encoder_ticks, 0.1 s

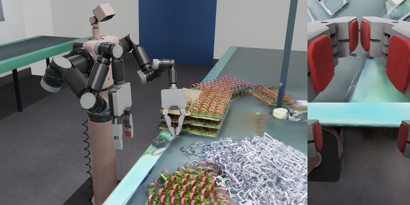R joints -34 72 -115 118 70 -146 -113, 350 -420 203, 4 2 -100, -1 -100 -2, 104. L joints -125 -105 143 -84 -23 87 5, 465 19 58, 20 -43 -88, -93 -36 -3, 21. Camera 949 -1678 898, -32 88 -34, 94 34 0
1661,2873,743,3385,2844,384,761,104,629,852,3679,1087,1783,3042,2105,21

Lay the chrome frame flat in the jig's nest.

1660,2868,748,3386,2846,383,758,106,578,869,3645,1150,1673,3010,2287,34
